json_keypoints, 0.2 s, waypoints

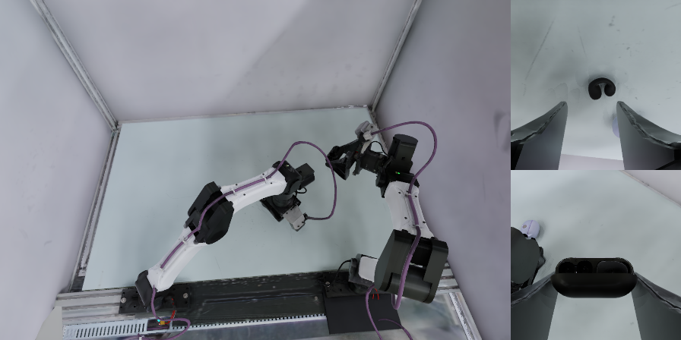R 333 -268 231, 65 73 -18, 75 -67 -1, 68. L 297 -70 32, 12 8 -99, -61 79 -1, 47. Camera -186 2 956, 56 -3 -83, -7 -100 -2
{"right": {"points": [254.7, -356.6, 252.7, 300.2, -239.1, 231.1, 365.9, -297.7, 230.2]}, "left": {"points": [282.5, -79.4, 150.4, 276.1, -43.8, 31.2, 317.3, -96.9, 32.0]}}

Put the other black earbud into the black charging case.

{"right": {"points": [254.8, -356.6, 252.8, 315.6, -252.8, 231.0, 350.6, -284.0, 230.6]}, "left": {"points": [276.0, -79.5, 152.1, 267.0, -41.0, 33.9, 308.8, -94.0, 32.8]}}
